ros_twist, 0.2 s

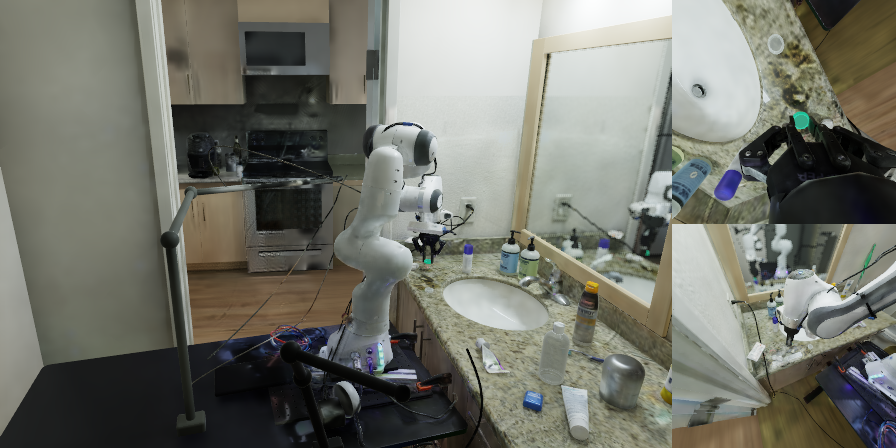R 383 388 73, 3 0 -100, -73 68 -2, 29. Camera -408 -1120 744, 25 92 -30, 97 -26 0

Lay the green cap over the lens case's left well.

twist: {linear: {x: 0.002, y: 0.096, z: 0.021}, angular: {x: 0.00, y: 0.00, z: 0.00}}
gripper: {position: 0.000}
